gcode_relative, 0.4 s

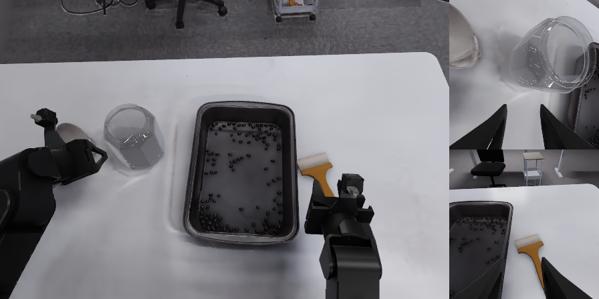R 439 -225 151, 91 2 -42, 2 -100 -2, 43. L 477 246 135, 53 -21 -82, 23 -90 38, 39. Camera 212 -64 720, 46 6 -89, 7 -100 -3

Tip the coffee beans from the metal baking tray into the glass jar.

T1 G91 G1 X-4.3 Y9.7 Z-6.1 A2.7 B6.3 C0.6 S42.3
T2 G91 G1 X1.2 Y-46.3 Z-0.6 A2.2 B0.5 C-3.0 S39.6
